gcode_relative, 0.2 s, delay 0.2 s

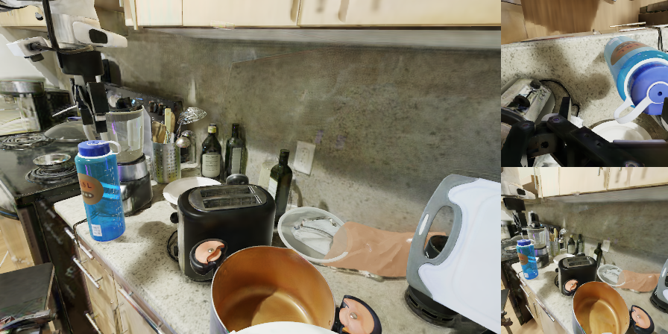R 350 225 490, 2 -3 -100, -28 96 -4, 87. Camera 367 -413 658, 50 77 -39, 86 -51 9

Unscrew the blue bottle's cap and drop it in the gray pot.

G91 G1 X-2.8 Y8.7 Z-1.5 A0.3 B0.3 C0.5 S87.6
